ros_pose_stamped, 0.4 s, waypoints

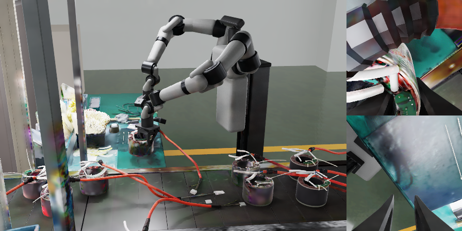R 377 -146 154, -1 0 -100, 71 -70 0, 25. L 443 71 92, -1 1 -100, -50 86 1, 25. Camera 884 1717 851, -31 -89 -34, -95 32 0
right_pose: {position: {x: 0.3773, y: -0.1464, z: 0.1541}, orientation: {x: -0.922, y: -0.386, z: 0.003, w: 0.000}}
right_gripper: {position: 0.0249}
left_pose: {position: {x: 0.4431, y: 0.0707, z: 0.0920}, orientation: {x: 0.261, y: -0.965, z: -0.004, w: 0.002}}
left_gripper: {position: 0.0248}

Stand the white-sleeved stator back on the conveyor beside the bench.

right_pose: {position: {x: 0.3772, y: -0.1462, z: 0.1544}, orientation: {x: -0.924, y: -0.382, z: 0.003, w: 0.001}}
right_gripper: {position: 0.0262}
left_pose: {position: {x: 0.4470, y: 0.0961, z: 0.0905}, orientation: {x: 0.259, y: -0.966, z: -0.003, w: -0.005}}
left_gripper: {position: 0.0002}
